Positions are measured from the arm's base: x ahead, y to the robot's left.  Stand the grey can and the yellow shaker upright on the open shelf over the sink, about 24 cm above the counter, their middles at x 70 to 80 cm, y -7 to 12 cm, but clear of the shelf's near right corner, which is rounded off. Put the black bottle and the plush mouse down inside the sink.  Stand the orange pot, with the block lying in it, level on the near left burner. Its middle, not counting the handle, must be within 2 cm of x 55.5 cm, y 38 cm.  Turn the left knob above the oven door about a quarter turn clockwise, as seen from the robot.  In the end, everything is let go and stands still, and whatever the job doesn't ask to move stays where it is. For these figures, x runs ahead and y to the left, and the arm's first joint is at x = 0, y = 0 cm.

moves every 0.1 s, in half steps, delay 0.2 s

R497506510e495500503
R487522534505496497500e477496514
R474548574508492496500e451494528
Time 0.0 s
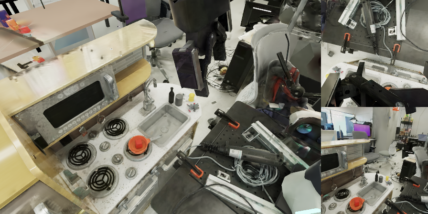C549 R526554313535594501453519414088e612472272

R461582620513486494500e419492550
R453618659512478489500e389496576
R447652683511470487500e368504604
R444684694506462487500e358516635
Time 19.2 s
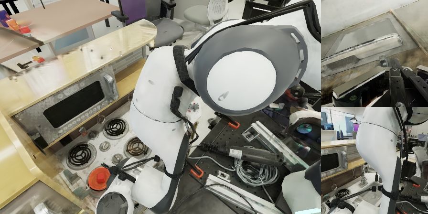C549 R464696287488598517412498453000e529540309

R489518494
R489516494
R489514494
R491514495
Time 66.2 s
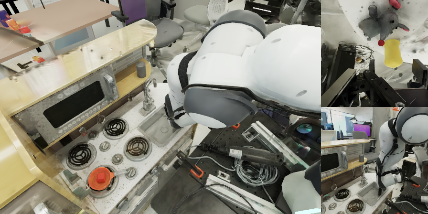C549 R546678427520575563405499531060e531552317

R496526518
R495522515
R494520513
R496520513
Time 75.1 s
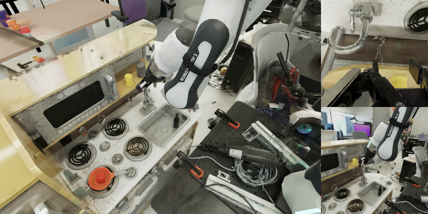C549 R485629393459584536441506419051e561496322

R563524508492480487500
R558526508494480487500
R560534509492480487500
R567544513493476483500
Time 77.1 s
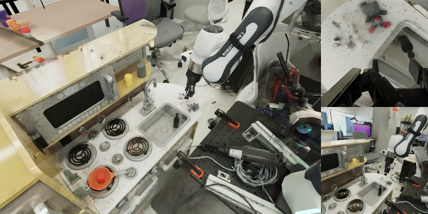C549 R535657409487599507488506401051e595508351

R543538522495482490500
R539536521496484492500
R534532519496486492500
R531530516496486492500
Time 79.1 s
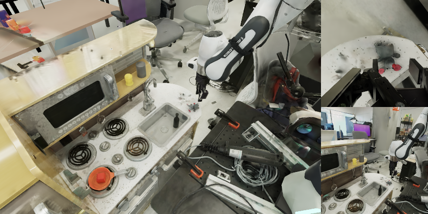C549 R552669415500600500508500400051e600517357

hold
hold
hold
R499530504500492500521
R498558506500484500521
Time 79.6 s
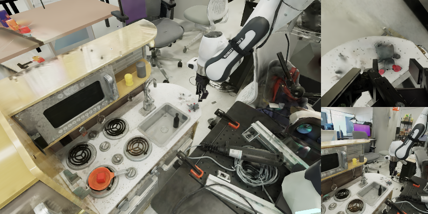C549 R552670415500600500508500400051e600518358

R498574508499480502519
R496580507499484502509
R491574510501490503500
R486562510503494503500
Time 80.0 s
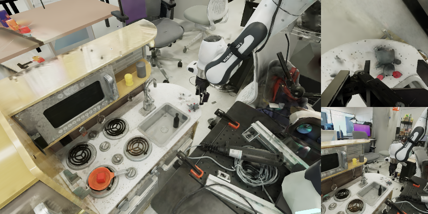C549 R554677415501600498515498401073e599523360

R486550510504496501500
R486538510
R486530510
R488524511505498504500
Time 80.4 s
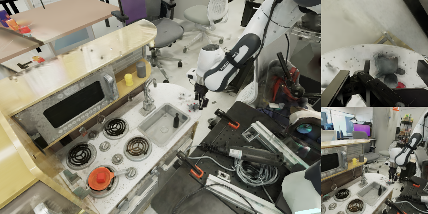C549 R554685415501600498517497401073e598530362

R489522509505498504500
R491522508
R492522506
R490516505
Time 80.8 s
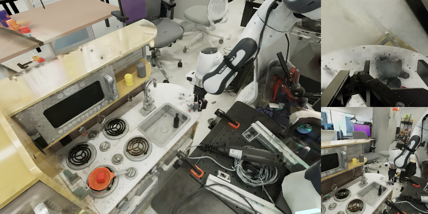C549 R553689415501600498517498401073e597533363

R487510506
R487506506
R489502507
R490502505
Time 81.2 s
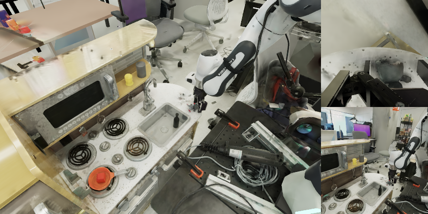C549 R553691415501600498517498401073e597534363

R492502504
R493502502
R496500501
hold
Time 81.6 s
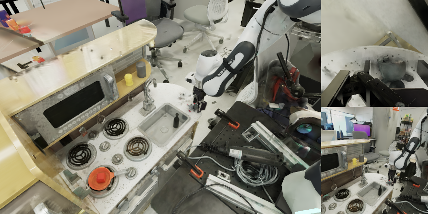C549 R553691416500600500517500402073e596535363

hold
hold
hold
hold
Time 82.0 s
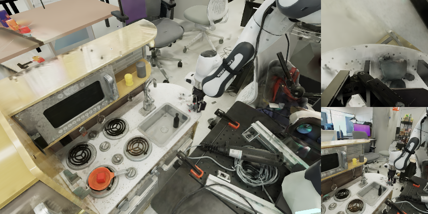C549 R552691416500600500518500402073e596535363

hold
R499498497500500500460
R498498499500500500460
R499498497498500499460
R500496494498500499460
R503500490498502499460
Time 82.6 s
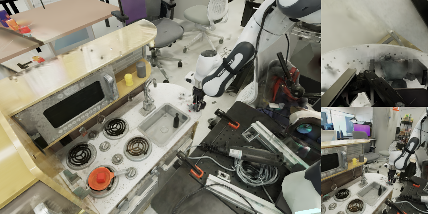C549 R552690417500600501518501402050e596534363

R504498489496502499460
R504498487496502499467
R504498487496502499467
R504498487496502499467
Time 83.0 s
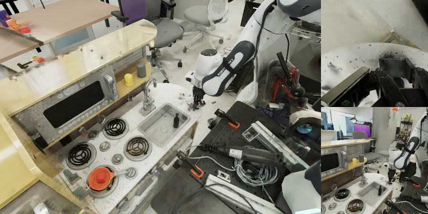C549 R552689417500600501518501402034e596534363

R504498487
R504498487
R504498487
R504498487
R504498489
R503498490
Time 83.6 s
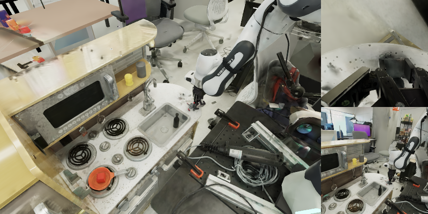C549 R552689417500600501517501402034e596534363

R502498492
R501498496
hold
hold
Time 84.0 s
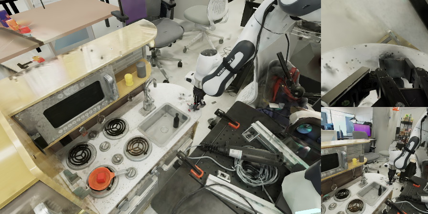C549 R552689416500600500517500402033e596533363

R499460502
R499422502
R485392493502504501490
R475374486502508501490
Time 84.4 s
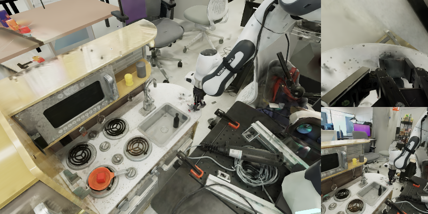C549 R552688415500600499517499401033e596530362

R456394467503514499490
R444418452503520499490
R439444449503524497490
R431468446503524497490
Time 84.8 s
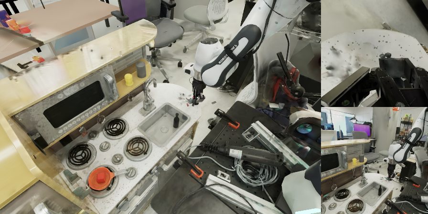C549 R546673412499600498512498401033e595521358

R426482451505524497490
R424490455505526497490
R443492473507520498490
R440492477508520501490
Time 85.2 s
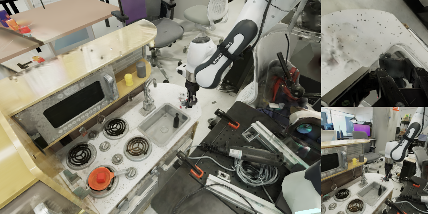C549 R536670401500600496502496400033e589516355

R436492477508522501490
R425492472510524503490
R437492480510520503490
R434496477510520503490
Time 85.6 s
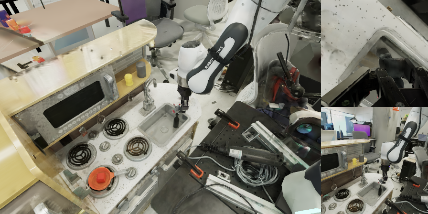C549 R527671394501600496493496400033e581515352

R430500475508522501490
R423504471508524501490
R438502484510520503490
R442526490510520503490
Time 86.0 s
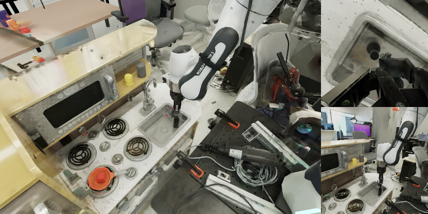C549 R519672386502600496484496401033e574515349

R448548498510522503490e449546496
R450564499507524504490e449560501
R450586505507522504490
R452602512509520505490
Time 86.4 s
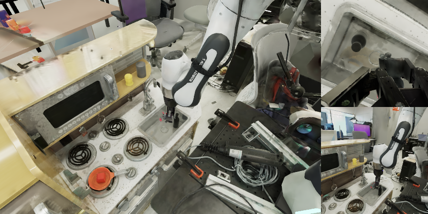C549 R513675381502600496475497403033e568518347

R455606517509518505490
R460604521509512505490
R464596526509508505490
R467582529509506505490
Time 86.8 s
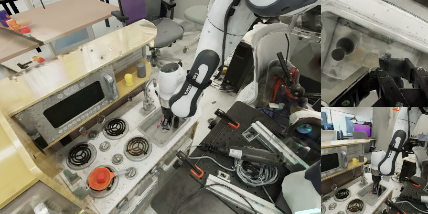C549 R511687378502600496467497406033e563526348

R471570533509504505490
R471554531509504505490
R472546529509502505490
R472540527509502505490
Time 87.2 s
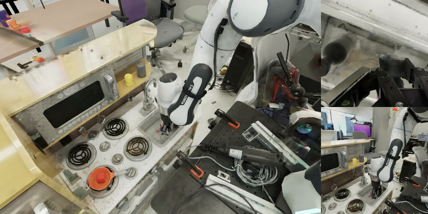C549 R510697378502600496466497406033e560535349

R472536527509502505490
R473534525509502505490
R475534526509502505490
R476534524509502505490
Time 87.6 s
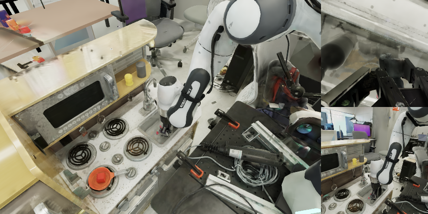C549 R510700379502600496466497406033e559539350

R476532524509502505490
R476526522509502505490
R476522522509502505490
R478516522509502505490
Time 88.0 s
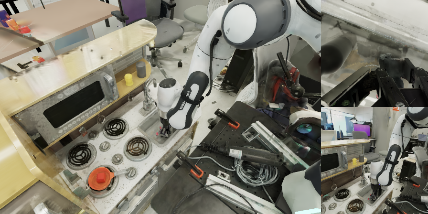C549 R510703379502600496466497406033e559541350

R478514522509502505490
R478512522509502505490
R478512522509502505490
R482512517508500502490
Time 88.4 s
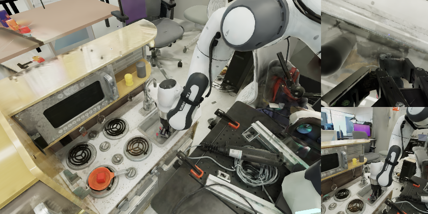C549 R509703379501600497465497406033e558543350

R486510510
R492508506
R497502503
hold
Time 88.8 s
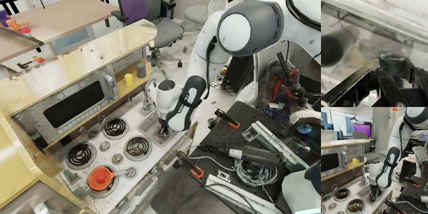C549 R506705381500600500465500406033e557544349

R504498501
R504496501
R503496499
R503496499
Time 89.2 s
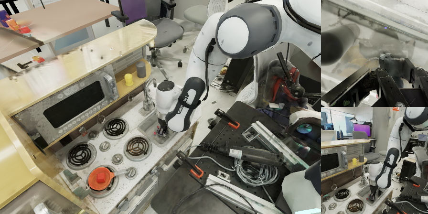C549 R506705382500600500465501406033e556545348

R503496499
R503496499
R503496499
R503496499
R503496499498500499521
R503496499498500499521
R501496496498500499521
R501496496498500499514
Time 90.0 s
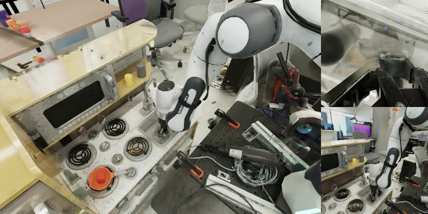C549 R507705382500600500465501406040e557545349

R501498496498500499505
R501498496
R503498497
R503498497
